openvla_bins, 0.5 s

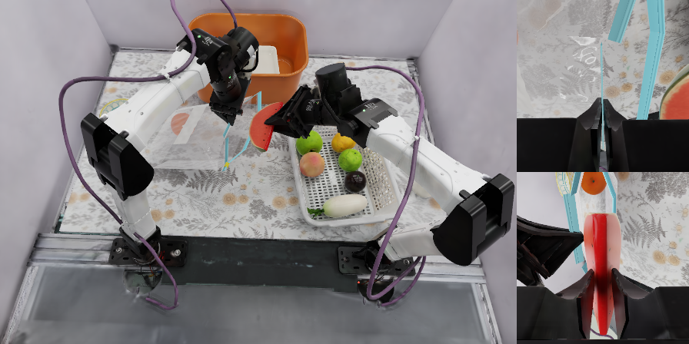R 35 -120 753, -67 -15 73, 55 56 62, 18. L -67 -134 786, 12 18 98, 94 29 -17, 1. Camera 853, 2 -46 -89

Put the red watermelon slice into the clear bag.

103 137 164 128 128 128 0 128 128 128 128 128 127 0
